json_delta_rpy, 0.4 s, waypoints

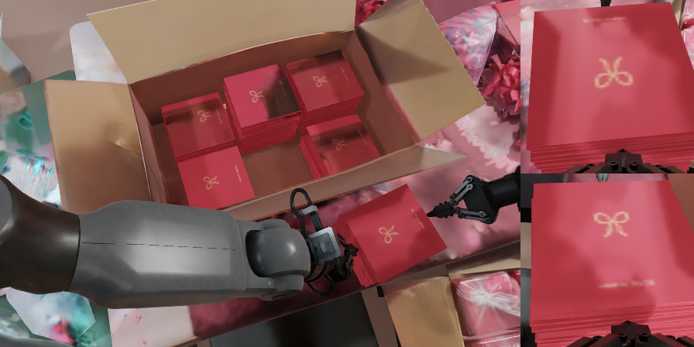R 286 -242 203, 5 67 -74, 99 5 11, 0. L 255 -84 195, 4 -67 -74, -100 -7 1, 0. Camera 188 154 910, 34 -13 -93, -24 -97 4

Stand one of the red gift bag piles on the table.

{"right": {"position": {"x": -1.8, "y": 2.8, "z": -73.6}, "rotation": {"roll": -0.3, "pitch": 1.1, "yaw": 1.2}}, "left": {"position": {"x": 15.2, "y": -13.7, "z": -69.7}, "rotation": {"roll": -0.1, "pitch": -0.4, "yaw": 0.6}}}
